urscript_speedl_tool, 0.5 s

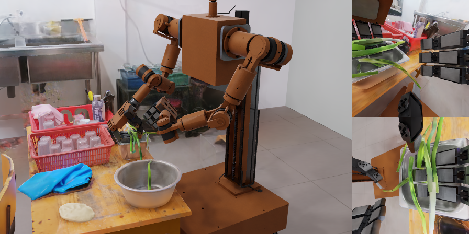R -186 807 1894, 79 61 2, 50 -63 -60, 12, tips -136 -60 124, -114 -77 116, -88 -100 115, -68 -127 103. L -106 815 2036, -66 74 -13, -55 -36 75, 35, tips -136 63 125, -133 105 125, -106 129 124, -82 153 113. Base. Camera 913, 0 34 94, 100 0 0

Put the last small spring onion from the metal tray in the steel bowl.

speedl(in_tool([0.000, 0.000, 0.000, 0.00, 0.00, 0.00]), a=5) # right
rq_move(231) # right
set_thumb([0.000, 0.000, 0.000]) # right
set_index([0.000, 0.000, 0.000]) # right
set_middle([0.000, 0.000, 0.000]) # right
set_ring([0.000, 0.000, 0.000]) # right
speedl(in_tool([0.024, -0.014, 0.033, 0.00, 0.00, 0.01]), a=5) # left
rq_move(183) # left
set_thumb([0.000, 0.000, 0.000]) # left
set_index([0.000, 0.000, 0.000]) # left
set_middle([0.000, 0.000, 0.000]) # left
set_ring([0.000, 0.000, 0.000]) # left
set_base([0.000, 0.000, 0.000])
